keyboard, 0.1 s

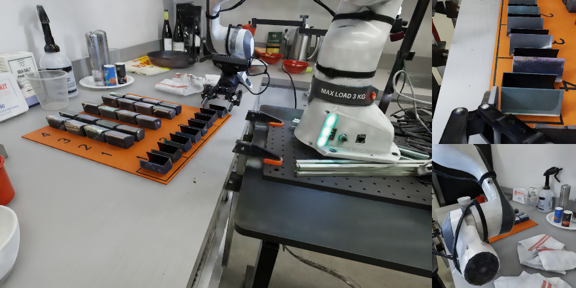R 13 325 813, -34 44 -83, -93 -1 38, 88. Camera 350, 3 50 87, 100 -5 0

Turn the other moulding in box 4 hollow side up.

> r20
